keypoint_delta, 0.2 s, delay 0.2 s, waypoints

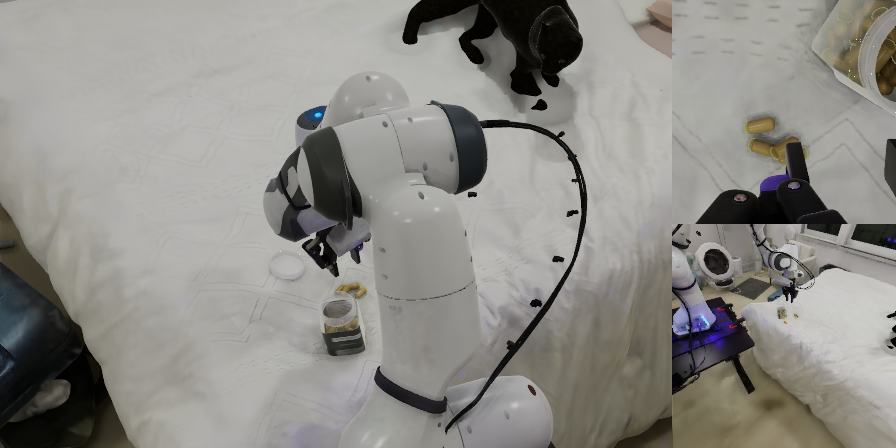R 15 1300 1313, 12 99 8, -81 15 -57, 42. Camera 1454, 0 68 74, 100 0 0

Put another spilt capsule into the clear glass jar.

R521549560471509490488496482
